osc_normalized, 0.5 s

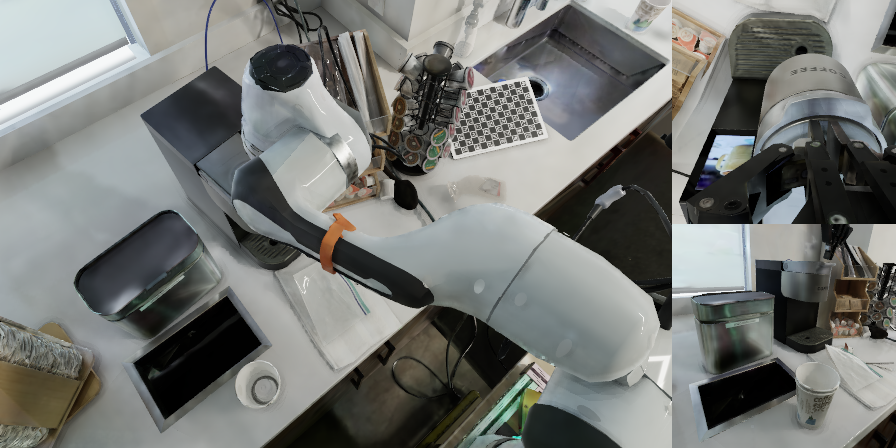R 658 56 349, 25 1 -97, -11 99 -2, 6. Camera 262 240 1015, 34 -30 -89, -65 -76 0

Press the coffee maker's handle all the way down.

[-0.008, 0.001, -0.050, -0.003, 0.024, 0.000, 0.84]
